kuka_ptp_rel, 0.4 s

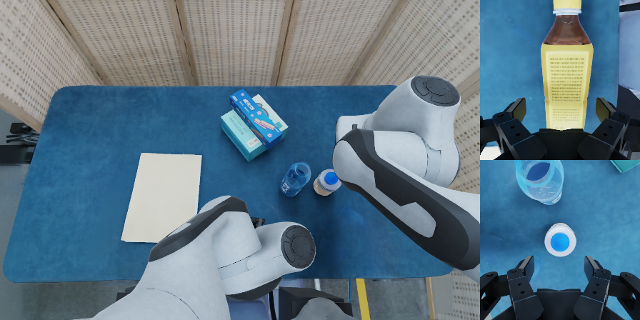R joints 10 -17 -15 -151 -6 134 -126, 407 -281 201, 0 0 -100, 99 -14 0, 62. L joints 8 -6 -68 -159 6 147 -13, 201 -28 74, 5 22 -97, -99 10 -3, 85. Camera 154 5 838, 37 0 -93, 5 -100 2

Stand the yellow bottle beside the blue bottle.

R: PTP_REL {A1 0.05, A2 0.05, A3 -0.03, A4 0.15, A5 0.10, A6 -0.10, A7 -0.14}
R: GRIP(62.5)
L: PTP_REL {A1 0.21, A2 7.16, A3 3.41, A4 0.87, A5 15.16, A6 0.09, A7 -10.69}
L: GRIP(85.0)
